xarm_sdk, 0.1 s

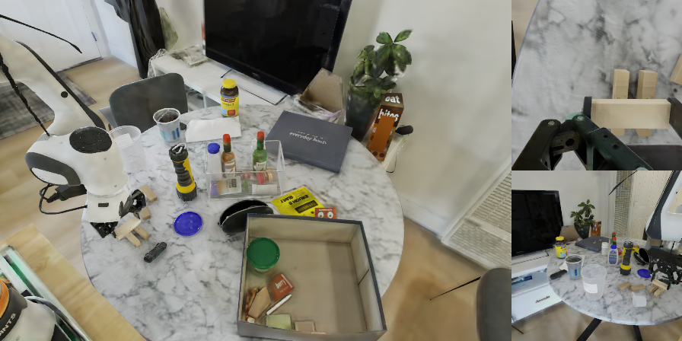R 295 84 57, 0 16 -99, 100 -3 -1, 72. Camera 130 -470 743, 58 40 -71, 58 -81 2
arm.set_servo_cartesian([294.7, 84.4, 57.2, -179.5, -9.4, 88.5])
arm.set_gripper_position(701)

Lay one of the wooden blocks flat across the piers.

arm.set_servo_cartesian([297.4, 83.4, 43.7, -180.2, -8.9, 87.8])
arm.set_gripper_position(307)
